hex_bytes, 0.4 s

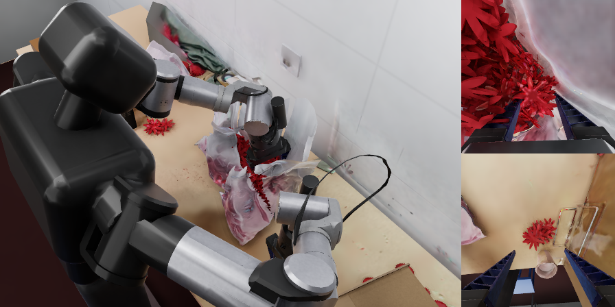R 139 1028 484, 0 100 1, 53 1 -85, 103. L 126 1065 873, 18 97 16, 91 -22 35, 69. Camera 1141, 0 75 66, 100 0 0

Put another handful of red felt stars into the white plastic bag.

7E182E8A47FE803CC22B47FC8017EE7F97FA8022F0
